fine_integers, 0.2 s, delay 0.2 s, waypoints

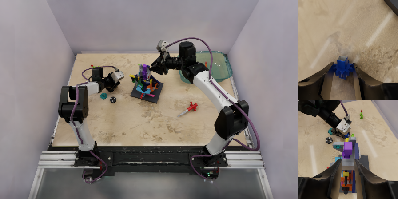R 398 -3 298, 30 92 -25, 95 -31 3, 25. L 472 237 26, 59 -49 -64, -77 -58 -27, 35. Camera -155 12 954, 48 0 -87, 0 -100 0
39788,-266,29753,-16363,-12255,-13029,2489,47211,23671,2601,23592,-13687,12530,3456

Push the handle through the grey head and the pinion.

39778,-268,29719,-16400,-12244,-13049,2450,47141,23669,2634,23500,-13617,12526,0
